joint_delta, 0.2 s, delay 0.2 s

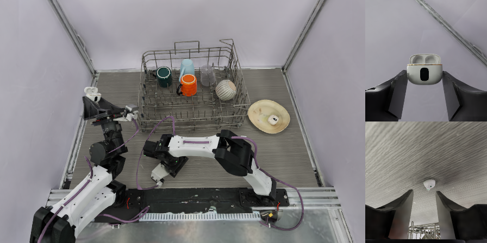R joints 72 125 95 -64 7 -70, 170 45 29, 9 -9 -99, 62 79 -1, 39. L joints -24 42 19 62 -34 84, 258 323 376, 82 24 53, 58 -37 -73, 54. Camera -172 10 941, 51 2 -86, -1 -100 -3

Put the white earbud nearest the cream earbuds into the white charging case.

R506523510517502484501 L500500500500500500489
